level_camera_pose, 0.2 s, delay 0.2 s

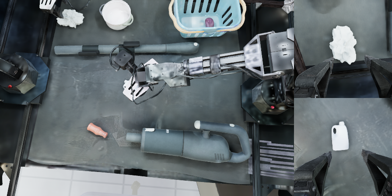R -28 831 267, -22 96 19, 64 0 77, 57. L -318 810 563, 16 99 -5, -16 -3 -99, 56. Camera 906, 1 97 25, 100 -1 0
R493708317478596519564500577057 L421703391516599495484497401056

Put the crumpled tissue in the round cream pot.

R489711316477596519564500577057 L425708392516599495484497401057
